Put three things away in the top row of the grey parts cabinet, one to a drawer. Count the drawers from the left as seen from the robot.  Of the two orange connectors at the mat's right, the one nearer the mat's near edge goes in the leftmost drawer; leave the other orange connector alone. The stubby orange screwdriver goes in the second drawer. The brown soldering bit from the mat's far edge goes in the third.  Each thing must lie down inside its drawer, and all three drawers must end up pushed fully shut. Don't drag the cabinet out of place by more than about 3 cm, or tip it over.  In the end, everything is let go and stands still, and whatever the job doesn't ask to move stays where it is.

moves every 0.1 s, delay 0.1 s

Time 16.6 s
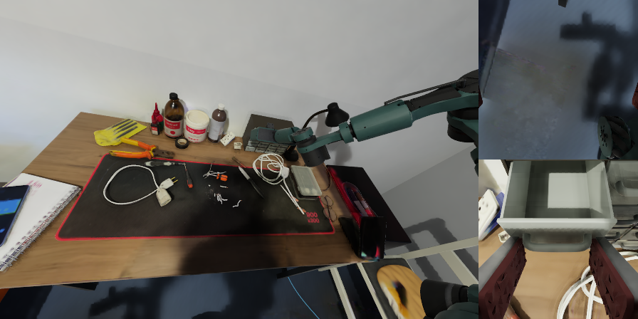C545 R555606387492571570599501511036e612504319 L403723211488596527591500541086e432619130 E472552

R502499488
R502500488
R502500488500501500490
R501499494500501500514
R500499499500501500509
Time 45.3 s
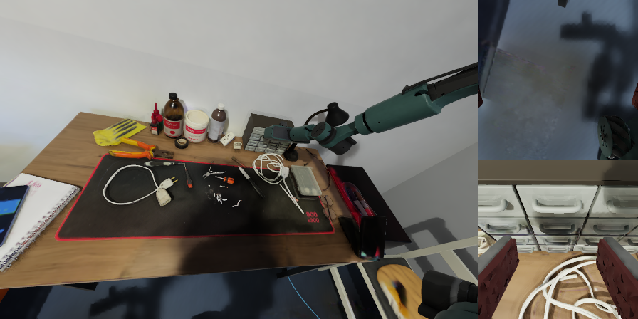C545 R568602390493571570600500510044e598489308 L403723211488596527591500541086e432619130 E472552

hold
R500501504
R499503507
R499504506
R499503505
R499503505500500501500
R500503505
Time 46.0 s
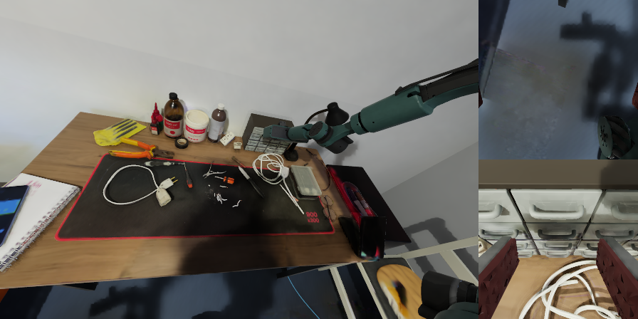C545 R568604393493571570600500510044e598491309 L403723211488596527591500541086e432619130 E472552

R500503504
R500501502
R500501502
R499501504
R499501504
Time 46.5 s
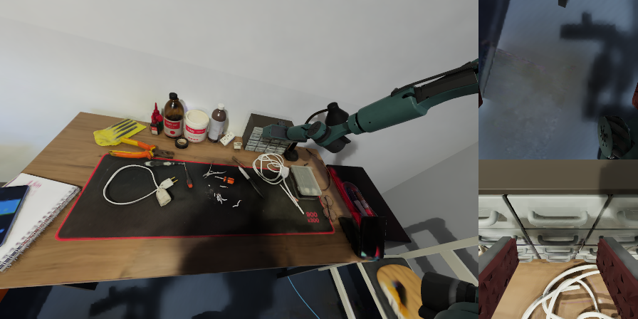C545 R568605395493571570600500510044e598492311 L403723211488596527591500541086e432619130 E472552

R500501503
R500501502
R500501502
R499501502
hold
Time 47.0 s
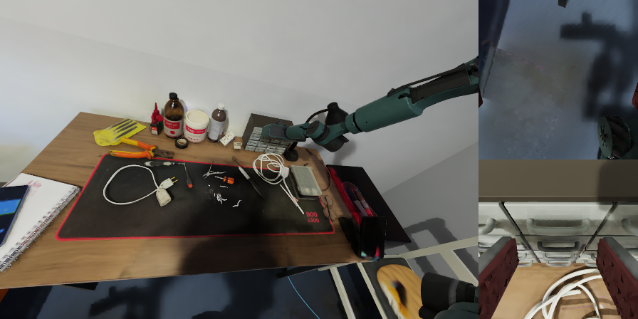C545 R568605396493571570600500510044e598493311 L403723211488596527591500541086e432619130 E472552

R500500502
R500501502
R500501502
R500501502
R499500502
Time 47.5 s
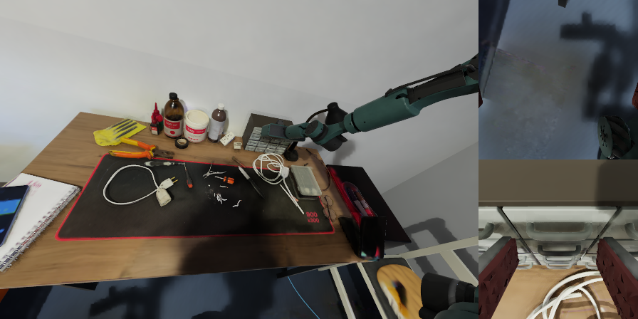C545 R567606397493571570600500510044e597494312 L403723211488596527591500541086e432619130 E472552

R499500502
R500501502
R500501502
R500500502
hold
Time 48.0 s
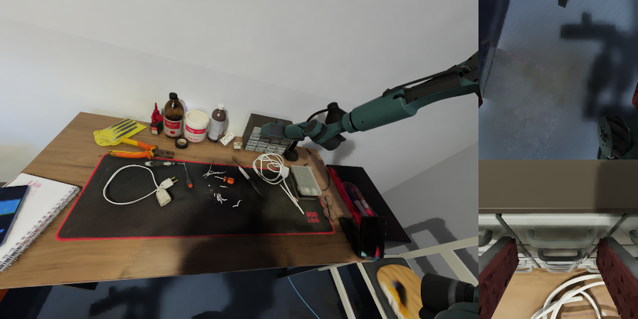C545 R567606398493571570600501510044e597494312 L403723211488596527591500541086e432619130 E472552

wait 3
R501500501
R501499502
R501499502
R502499501501500499500
R502498501
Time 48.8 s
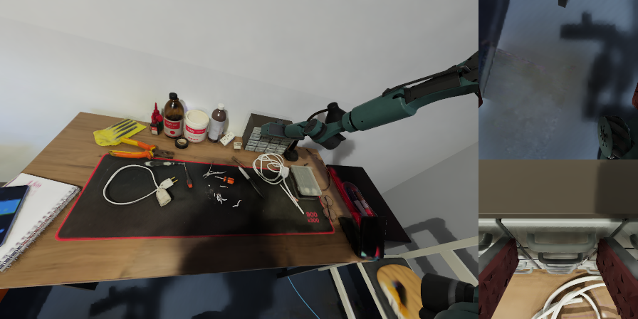C545 R567606399493571570599500510044e597495312 L403723211488596527591500541086e432619130 E472552

R502498502
R501500501500500500476
R500500501500500500476
R500499501500500500485
R500500500500500500485
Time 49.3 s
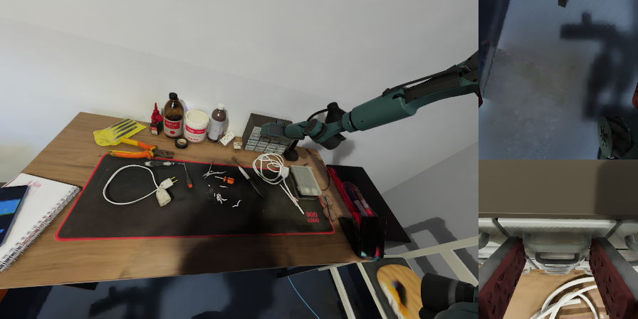C545 R567606399493571570599500510036e597494312 L403723211488596527591500541086e432619130 E472552

R500500500500500500485
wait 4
R501500495
R502500490
R501500488
R501500488
R502499488
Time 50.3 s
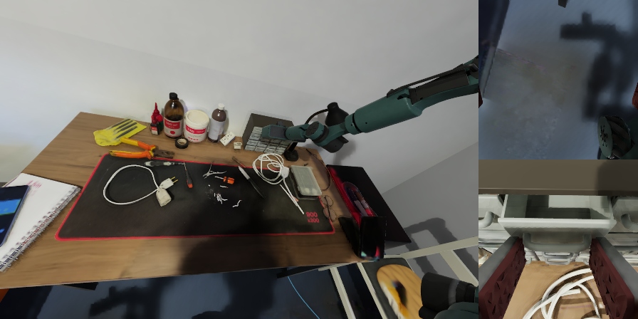C545 R568606395493571570599500510036e598493311 L403723211488596527591500541086e432619130 E472552

R502500487
R501500488
R501500488
R502500488
R502499488
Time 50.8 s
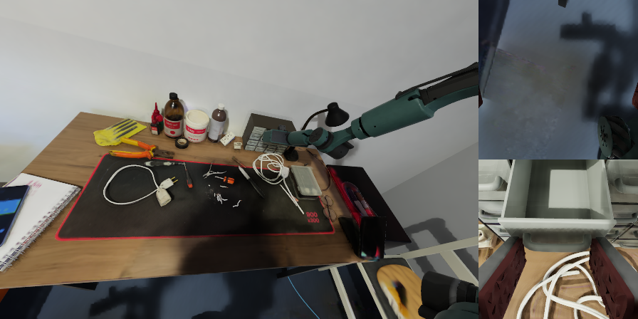C545 R568606388493571570599500510036e600491310 L403723211488596527591500541086e432619130 E472552

R501499488
R501500488
R502500488
R502500488
R501500488
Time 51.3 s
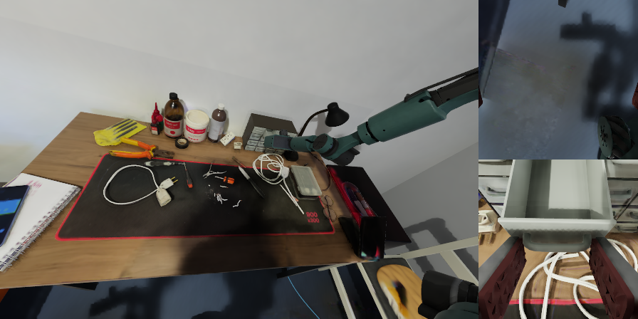C545 R569605382493571570599500511036e601489308 L403723211488596527591500541086e432619130 E472552

R501500488
R501499493500501501514
R500500498499501501509
hold
hold
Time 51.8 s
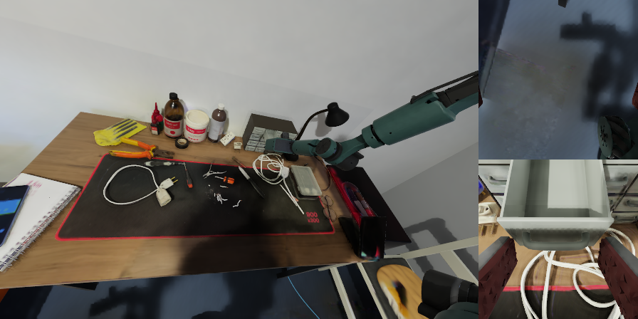C545 R570605378493571570600501510046e602488307 L403723211488596527591500541086e432619130 E472552

hold
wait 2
R500494494
R500489487500499499500
R488484485
R477480485
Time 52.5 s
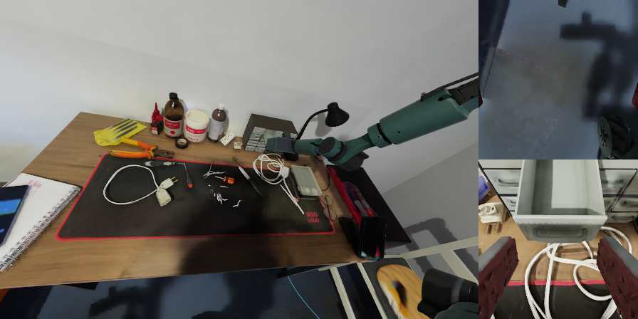C546 R569602375493571570600500509045e601485304 L403723211488596527591500541086e432619130 E472552

R478484489
R485489494
R493495497
R498499499
hold
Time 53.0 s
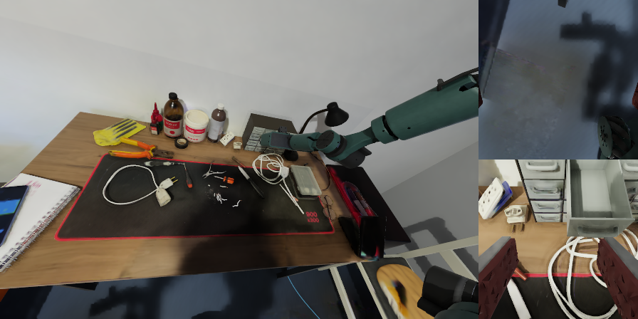C546 R561596371493570571599500510045e593480297 L403723211488596527591500541086e432619130 E472552

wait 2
R494504498498497500500e504502504
R479514492495489499500e507507511
R462526483491479498500e510514520
R449533474489470498500e513521527
R445534468489465498500e517528531
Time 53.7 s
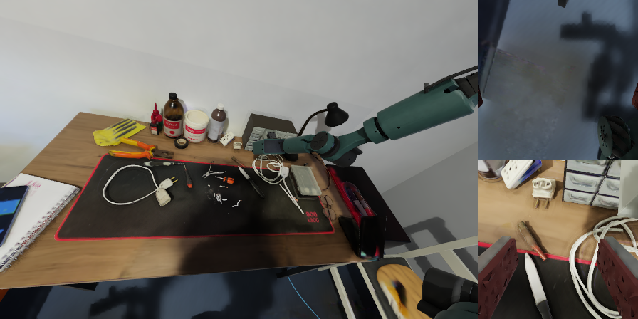C545 R549604365479578560594499533045e597485303 L403723211488596527591500541086e432619130 E472552

R449533466490461497500e519533533
R458528468493460498500e521536531
R470525472496461499500e523538528
R484522478498465499500e524537524
R494519485500470499500e521532518
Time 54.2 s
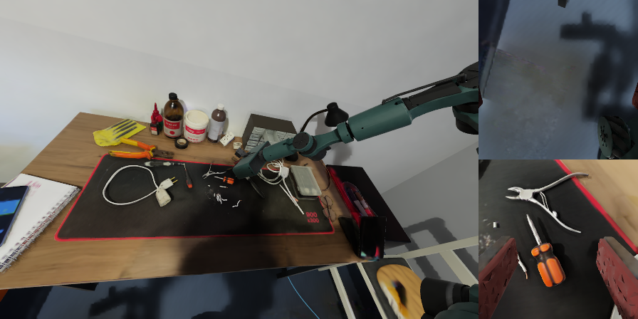C545 R527619349452585522547503588045e607502318 L403723211488596527591500541086e432619130 E472552

R503518492502475498500e519528513
R508515497502481498500e516522509
R507509499502489499500e509512504
R503503500500497500500e503504501
hold
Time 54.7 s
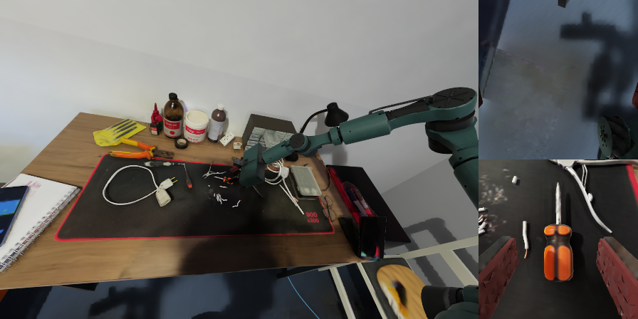C545 R528627346449586507513500599045e615514324 L403723211488596527591500541086e432619130 E472552

hold
hold
hold
R499505501501500500495
R499509501501499500495
R500511501500499500495
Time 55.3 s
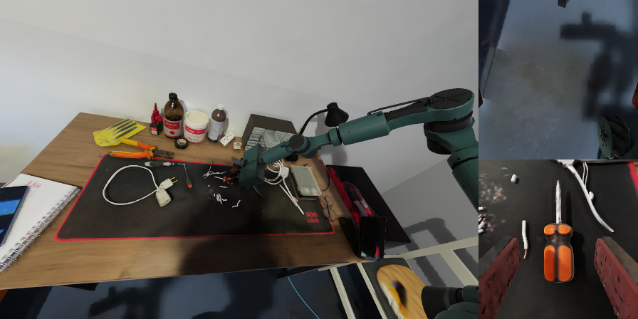C545 R528628346449586507513500599041e615515325 L403723211488596527591500541086e432619130 E472552

R500511501
R500511501
R500511501
R500510500
R500509500
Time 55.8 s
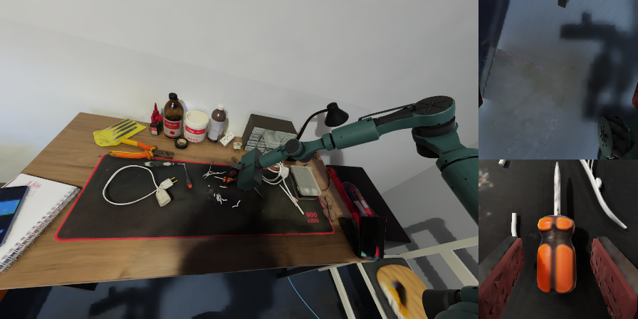C545 R528634346449586506512500599038e615519326 L403723211488596527591500541086e432619130 E472552

R500506500
R501502500500500500472
R501500500500500500472
R500500500500500500486
R500500500500500500488
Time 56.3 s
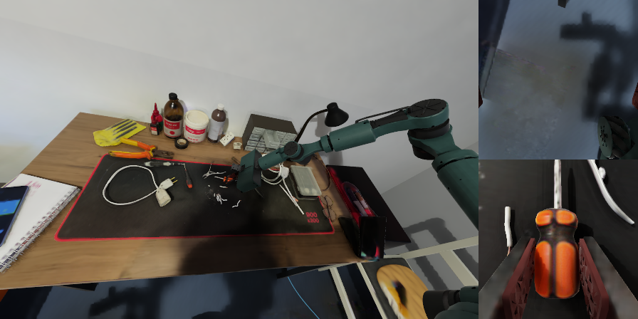C545 R528636346449586506512500599022e615521327 L403723211488596527591500541086e432619130 E472552

R500500500500500500488
R500500500500500500488
R500491499
R500482498
R499480499
R499481498
R500490499
R500497500
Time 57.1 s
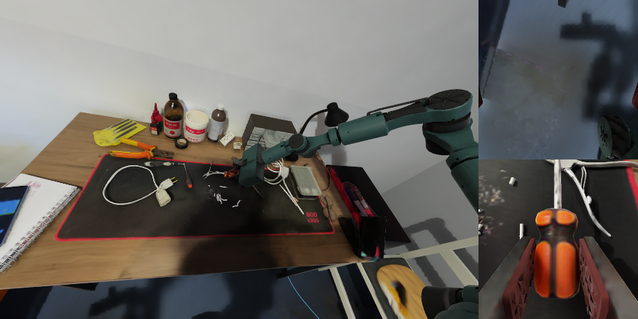C545 R527627347449585507512499599022e616515325 L403723211488596527591500541086e432619130 E472552

hold
hold
R501500499499501499490e497498500
R503499499497505497490e492492497
R506497500495510495490e485483494
R511494503494515493490e478474489
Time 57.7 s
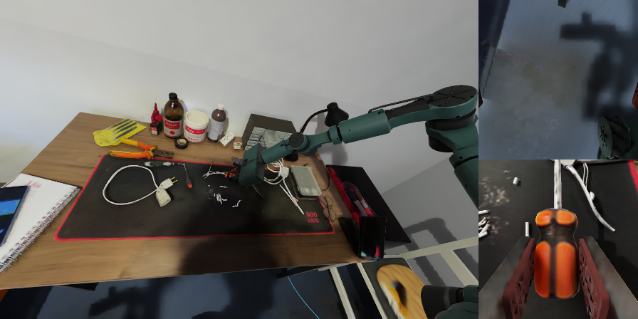C545 R528626345452587506518503598022e613511323 L403723211488596527591500541086e432619130 E472552

R517490508494521492490e473467483
R522484516495526491490e471463477
R529477524497531491490e470461471
R534468532501533493490e471460465
R538458540505535495490e472461460
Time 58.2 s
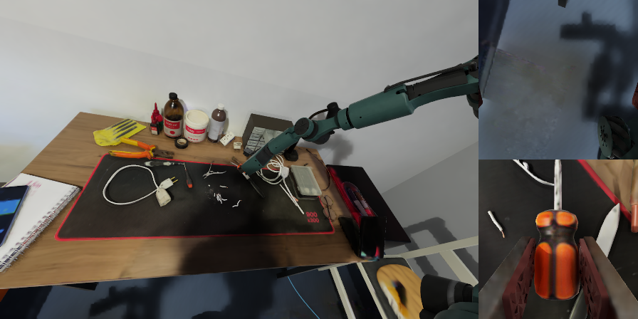C545 R541618354470594517562506578022e599494312 L403723211488596527591500541086e432619130 E472552

R539450543508537498490e475465458
R539442543511535500490e478469457
R536440538512532502490e482475459
R530444531511527504490e485481465
R524454523509519504490e489487472
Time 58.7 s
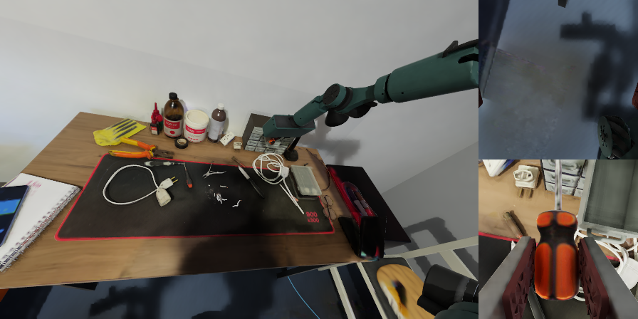C546 R561591374491589544597498524022e587478292 L403723211488596527591500541086e432619130 E472552

R515472513505511503490e494493484
R505488504502504502490e498497493
R500497501
hold
hold
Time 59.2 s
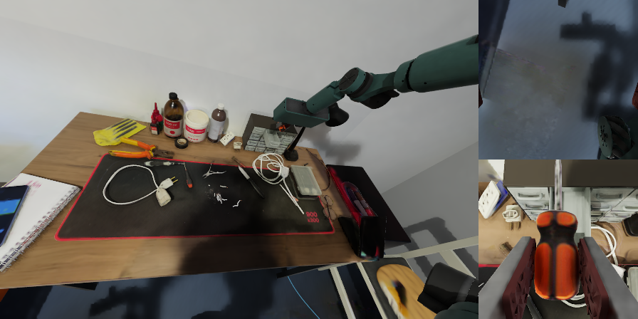C546 R566581379494586551599501511022e584475285 L403723211488596527591500541086e432619130 E472552

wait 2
R503503502494501499490
R504508504487501498490
R505509506485501498490
R505510505484501498490
R505511504484501498490
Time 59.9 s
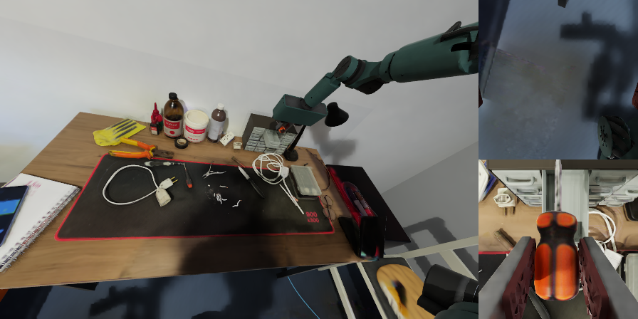C545 R567584381496594534600500509022e581480292 L403723211488596527591500541086e432619130 E472552

R505511504485500498490
R503507503491500499490
R501505502494500500490
R501507503495500499490
R502507503496501499490
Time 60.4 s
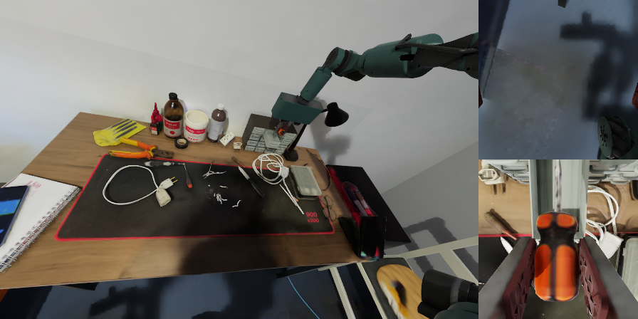C545 R569588382498599515600500509022e581490303 L403723211488596527591500541086e432619130 E472552

R501507501
R500507501
R500506501
R500505501
R500505501
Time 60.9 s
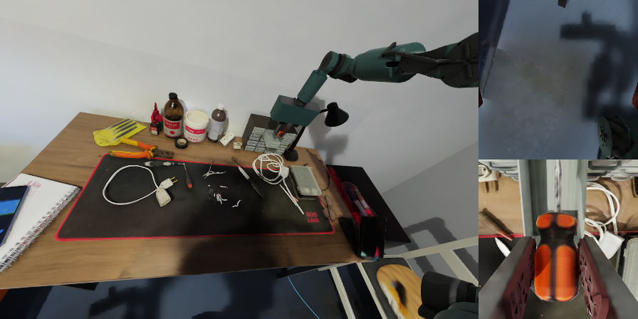C545 R570592383499599512600500508022e581493306 L403723211488596527591500541086e432619130 E472552

R500505501
R500504501499500500490
R499503500
R499503500
R500503500
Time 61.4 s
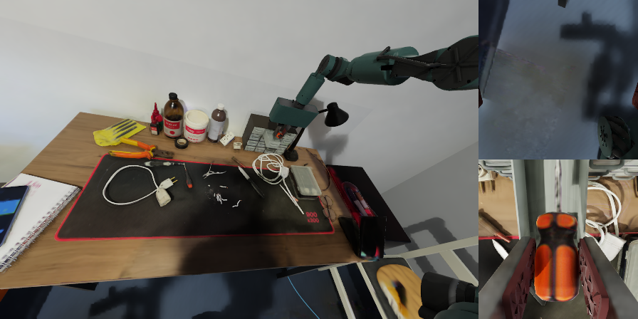C545 R570594383499599511600500508022e581495308 L403723211488596527591500541086e432619130 E472552

R500503501
hold
R500501500
R500501500
R500502500
R500503500
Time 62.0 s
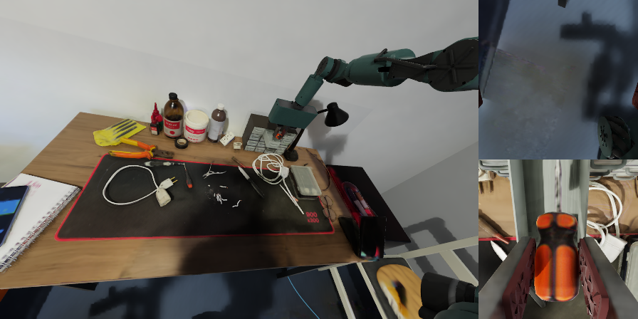C545 R570595384500599512600499508022e581495308 L403723211488596527591500541086e432619130 E472552

R500502500
R500502501
R500502501
R499502500
R499502500
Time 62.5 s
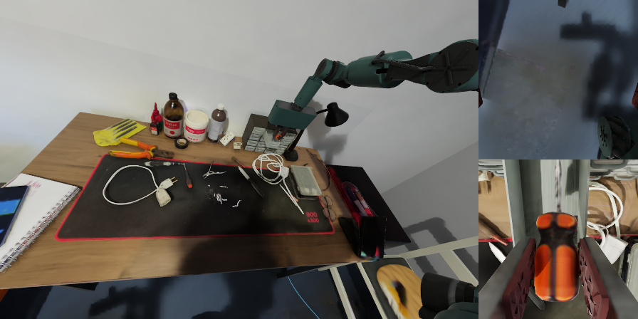C545 R570596384500599511600499508022e580496309 L403723211488596527591500541086e432619130 E472552

R500502500
hold
hold
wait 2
R498502504500499500490
R497504508
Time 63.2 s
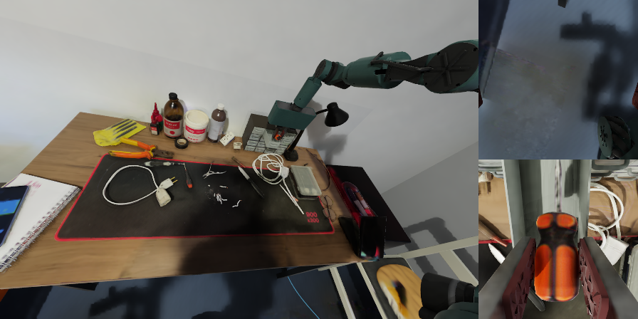C545 R570597384500599512600499508022e580496309 L403723211488596527591500541086e432619130 E472552

R497505509
R497505508500500501490
R498507506505500502490
R499508504509500501490
R500509501513500501490
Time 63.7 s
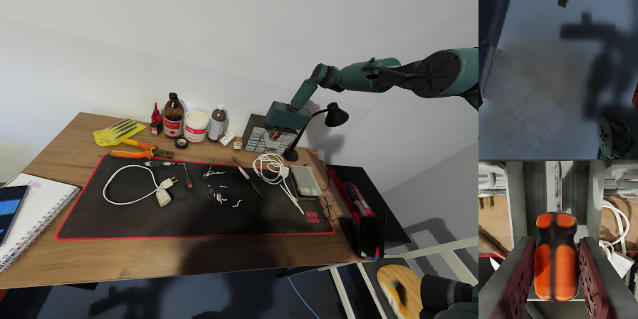C545 R569600389498599517600500509022e581498310 L403723211488596527591500541086e432619130 E472552

R500509500516500502490
R500509498515500502490
R500508498514500501490
R501505498507500500514
R500500499501500500506
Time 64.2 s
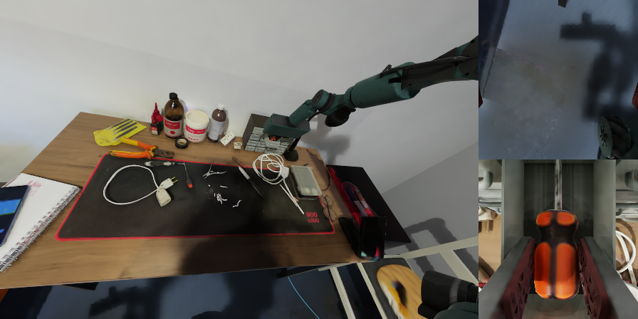C545 R568605389496591541600500509026e582490305 L403723211488596527591500541086e432619130 E472552

hold
hold
hold
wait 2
R500490500
R501480500
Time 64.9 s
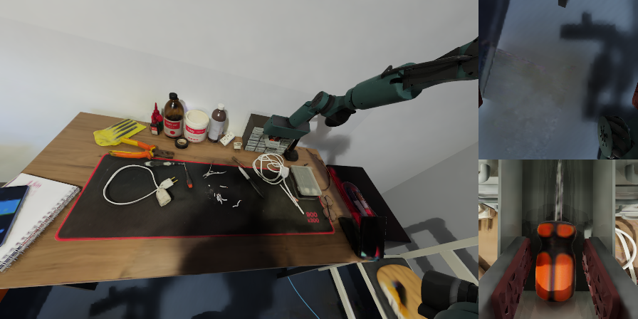C545 R568604388496591541600500510028e583489304 L403723211488596527591500541086e432619130 E472552

R501479496506500501500
R501482490512500501500
R501484486516500502508
R501487482517500502508
R501488483516501502509
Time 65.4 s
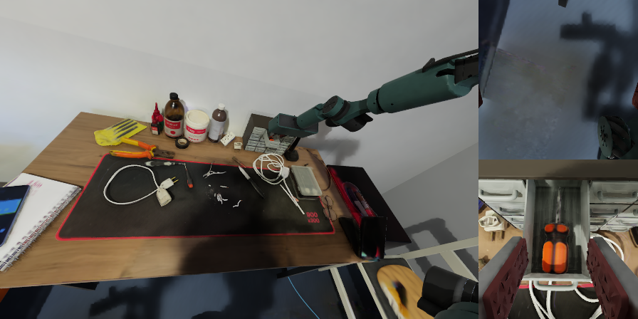C545 R569594384494581558600500509034e589481297 L403723211488596527591500541086e432619130 E472552

R502490485514500502506
R501495492507500501500
R500499498
hold
hold
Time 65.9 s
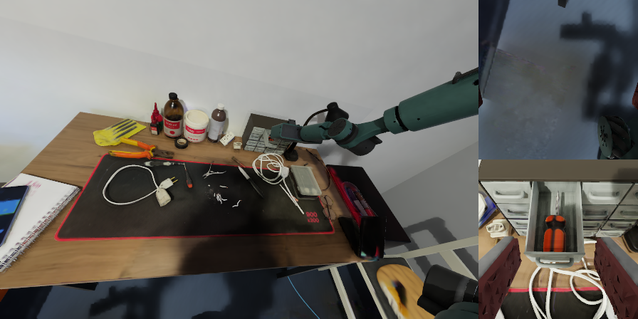C545 R569592379493571570600500510042e598479296 L403723211488596527591500541086e432619130 E472552

hold
R500505499
R500511497
R500513497
R500513497
R500513497
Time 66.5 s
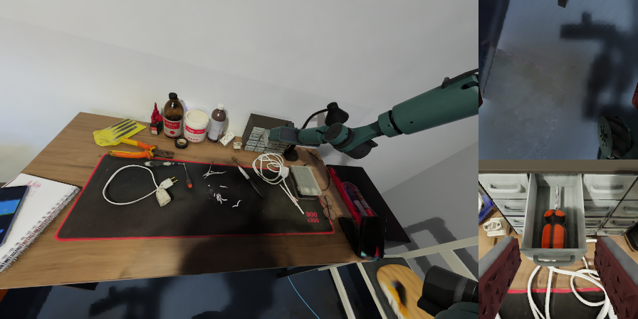C545 R569595379493571570600500509042e599481299 L403723211488596527591500541086e432619130 E472552

R500513497501500500500
R500513496
R500513496
R499512500
R499512503
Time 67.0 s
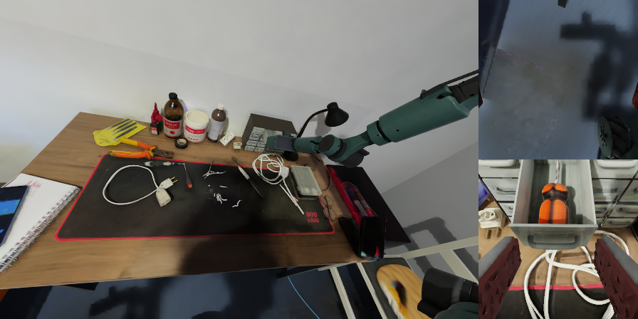C545 R569602377493570571600500509042e599485304 L403723211488596527591500541086e432619130 E472552

R499508507
R499503511
R499501512
R499500513
R499500513
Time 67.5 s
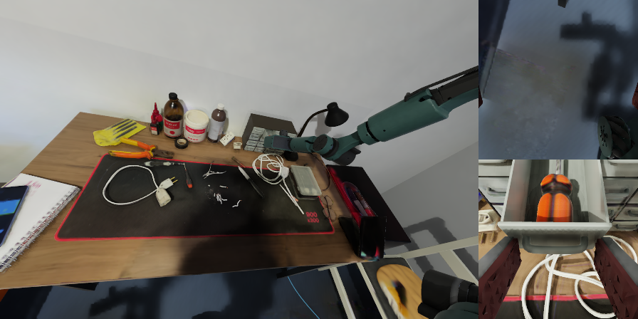C545 R569605382493570571600500509042e598489307 L403723211488596527591500541086e432619130 E472552

R499500512
R499501512
R499501513
R499500513
R499500513
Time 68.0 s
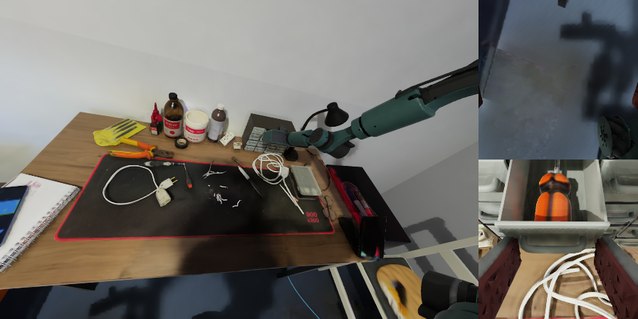C545 R568605389493570571600501509042e597491309 L403723211488596527591500541086e432619130 E472552

R498500512
R498501512
R499501512
R499500513
R499500512
